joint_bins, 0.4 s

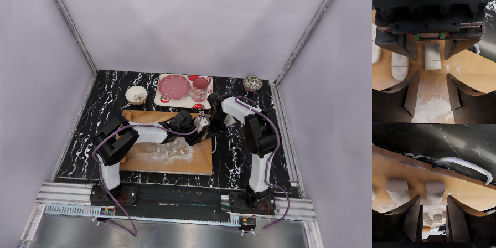R joints 24 117 82 -58 -8 88, 311 -101 44, -8 12 -99, -90 -43 2, 45. L joints -47 108 57 12 17 11, 289 -63 52, 30 -74 -60, -92 -39 2, 45. Camera -162 1 934, 51 0 -86, 4 -100 2

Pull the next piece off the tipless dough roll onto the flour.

128 130 126 132 128 128 129 128 135 125 138 128 128 129
